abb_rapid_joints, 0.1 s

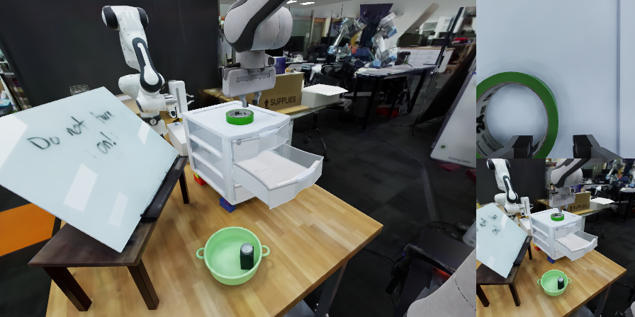R joints -14 19 14 -100 -5 118 41, 641 -19 356, 0 0 -100, 10 -99 0, 31. Camera 74 387 536, 74 -45 -50, -54 -84 -3
MoveAbsJ [-14.5,19.0,14.4,-100.3,-5.3,118.3,40.9], vmax, fine, tool0;
g_MoveTo 31.3;

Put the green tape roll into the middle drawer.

MoveAbsJ [-14.1,21.3,14.2,-99.9,-6.0,120.4,40.8], vmax, fine, tool0;
g_MoveTo 33.4;
